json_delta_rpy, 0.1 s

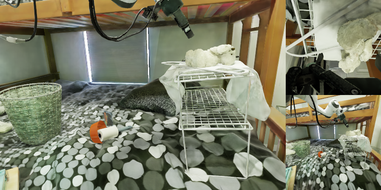R 760 15 496, 37 -37 -85, 71 71 0, 88. Camera 221 -488 492, 50 82 -29, 84 -54 -5

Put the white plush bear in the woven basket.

{"arm": {"position": {"x": 1.2, "y": 0.2, "z": -2.2}}}
